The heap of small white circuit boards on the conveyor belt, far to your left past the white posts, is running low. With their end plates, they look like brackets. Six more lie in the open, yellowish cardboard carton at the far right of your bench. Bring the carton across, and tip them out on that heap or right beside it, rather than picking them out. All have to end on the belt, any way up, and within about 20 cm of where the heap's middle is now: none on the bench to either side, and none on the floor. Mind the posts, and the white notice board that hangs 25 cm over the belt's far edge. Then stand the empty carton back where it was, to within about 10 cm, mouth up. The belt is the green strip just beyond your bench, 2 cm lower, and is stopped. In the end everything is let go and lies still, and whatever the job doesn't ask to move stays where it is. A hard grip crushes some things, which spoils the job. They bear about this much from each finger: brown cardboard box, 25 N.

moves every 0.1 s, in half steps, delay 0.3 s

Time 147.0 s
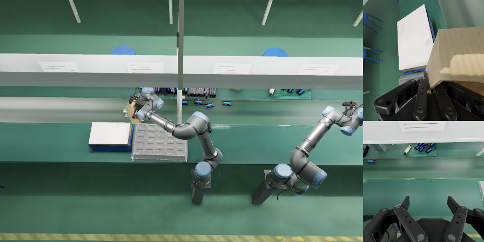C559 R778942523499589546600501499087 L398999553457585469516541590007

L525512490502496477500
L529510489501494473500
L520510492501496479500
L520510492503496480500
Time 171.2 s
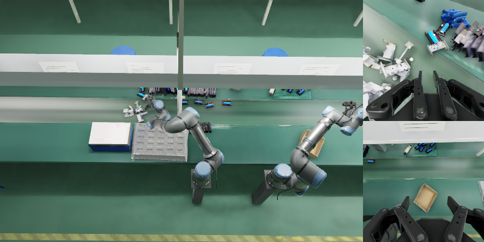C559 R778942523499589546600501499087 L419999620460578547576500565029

L497516527502488501500
L498514523500488500500
L499512521500488500500
L500508517500492500500
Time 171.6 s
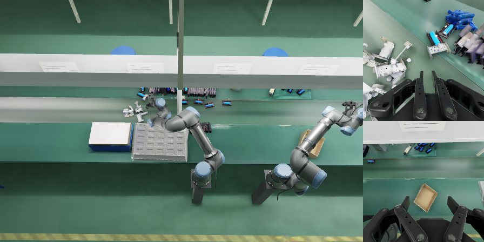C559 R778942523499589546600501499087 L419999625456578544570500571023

L498506516500494500500
L496504516
L496504518500494500500
L497504514
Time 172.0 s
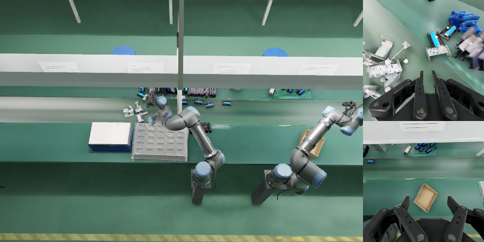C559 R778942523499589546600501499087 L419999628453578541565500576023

L499504515
L498504512500496500500
L498504512
L499504510
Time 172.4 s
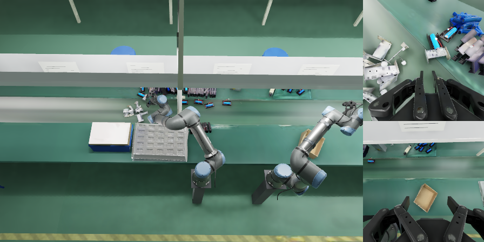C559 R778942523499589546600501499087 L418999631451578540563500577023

L499502508
L499502508500498500500
L497502508
L499502508
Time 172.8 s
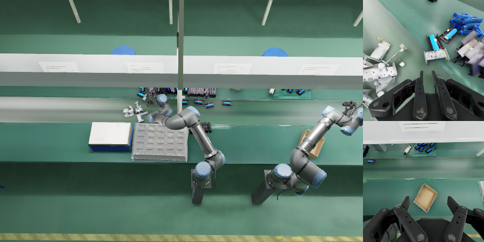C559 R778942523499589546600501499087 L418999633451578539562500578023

L500502506500498500500
L500502506
L498504506
L498504506500498500500
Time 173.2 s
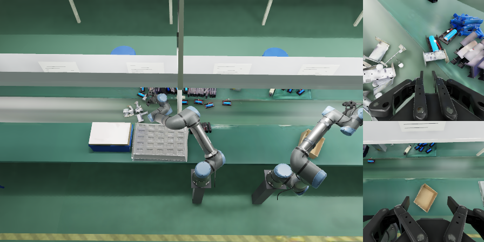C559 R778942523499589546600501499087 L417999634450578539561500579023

L500502506
L500502506
L500502506499498497500
L498504506
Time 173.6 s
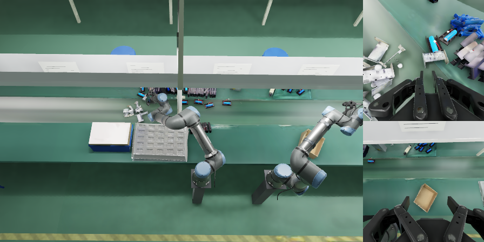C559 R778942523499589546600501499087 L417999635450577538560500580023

L500502506
L498502506
hold
hold
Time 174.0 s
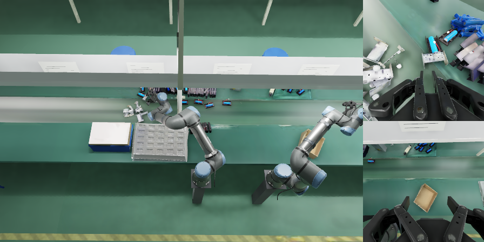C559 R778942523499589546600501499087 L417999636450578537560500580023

hold
hold
hold
hold
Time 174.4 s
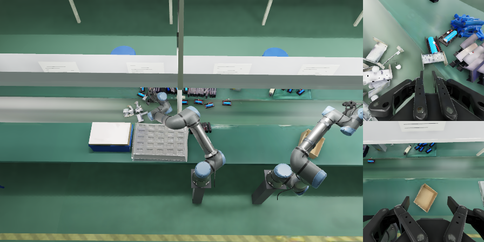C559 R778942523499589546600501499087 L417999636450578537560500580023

L490504503500498500500
L481508506
L476510508
L482506504
L483506505
L483506505
L481508506
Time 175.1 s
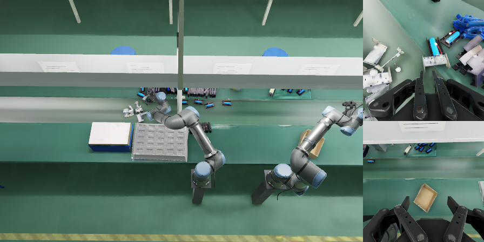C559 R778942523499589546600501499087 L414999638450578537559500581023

L483506505501500503500
L484504503
L489502502
L494500500500500500478
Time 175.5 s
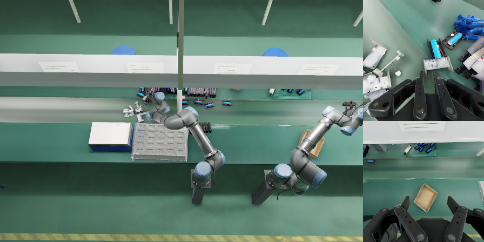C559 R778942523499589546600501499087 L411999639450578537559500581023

L498502499498500499478
L498500499500500500478
L498498499500500500494
hold
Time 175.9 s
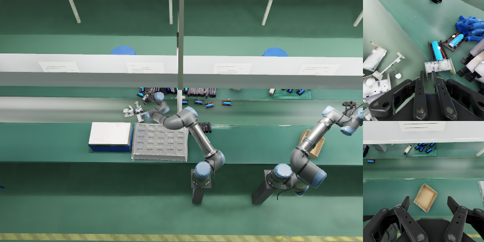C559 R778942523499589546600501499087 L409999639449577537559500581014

hold
hold
hold
hold
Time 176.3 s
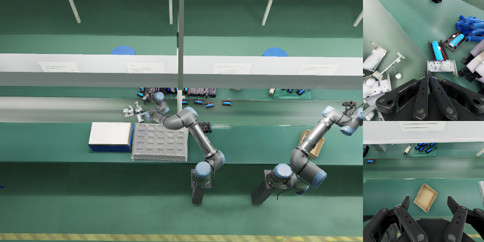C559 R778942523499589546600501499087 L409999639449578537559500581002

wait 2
L503488499
L503480497
L506482496
L504490495
L504496495
L503496497
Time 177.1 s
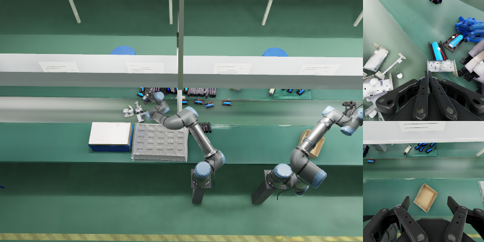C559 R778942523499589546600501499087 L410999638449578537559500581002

L503498497
L501498496
L501496496
L501496496
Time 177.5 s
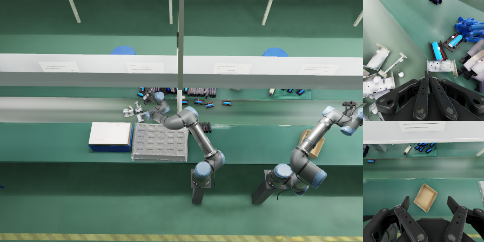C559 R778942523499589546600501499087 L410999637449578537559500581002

L503496497
L503496497
L503496497
L501496496
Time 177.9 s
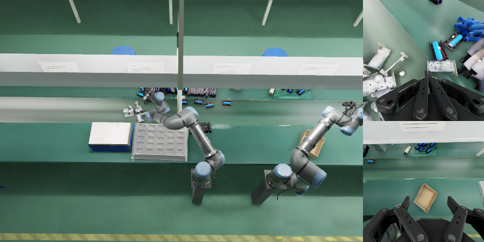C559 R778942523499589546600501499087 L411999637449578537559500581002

L501498496
hold
hold
hold
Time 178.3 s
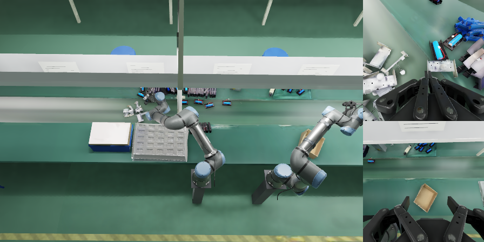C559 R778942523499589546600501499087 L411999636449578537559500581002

hold
L505498491498502499498
L509498480499506497498
L513498471497508497498
L511498468497508497498
L513498469497508497498
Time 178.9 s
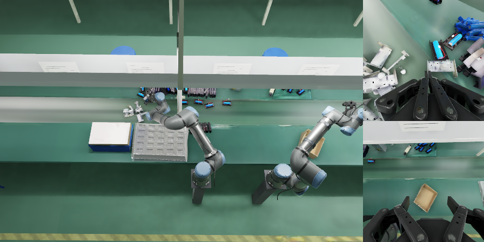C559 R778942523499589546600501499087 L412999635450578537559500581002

L513500469497508497498
L511500476499506497498
L511500476497506497498
L511500474497506497498
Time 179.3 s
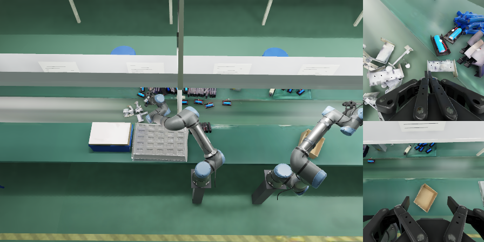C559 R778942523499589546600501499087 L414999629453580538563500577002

L513500469497508497498
L513500471497508497498
L513500471497508497498
L512500472497508497498
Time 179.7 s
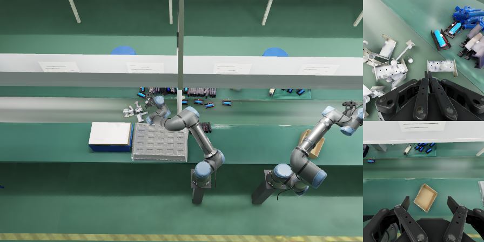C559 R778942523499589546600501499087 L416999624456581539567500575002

L511512476
L506522483
L503520492500500500516
L501514496501500498516
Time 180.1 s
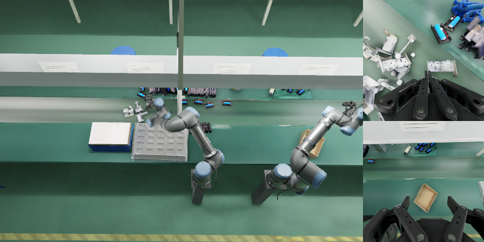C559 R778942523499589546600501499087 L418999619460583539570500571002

L503506499501500498516
L503506499
L503504499
L500504500
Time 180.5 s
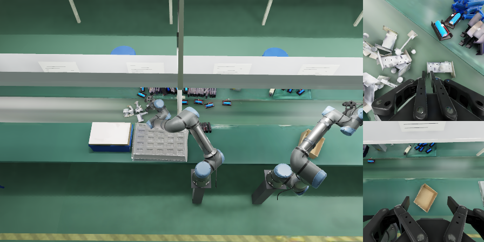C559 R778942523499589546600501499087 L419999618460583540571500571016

hold
hold
hold
hold
hold
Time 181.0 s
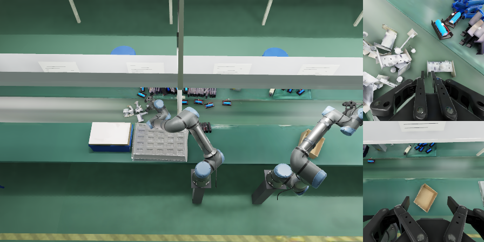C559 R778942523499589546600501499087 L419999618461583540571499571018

L504490495
L510482489
L515474482
L515472482
L513472481
L510476484
L505476485
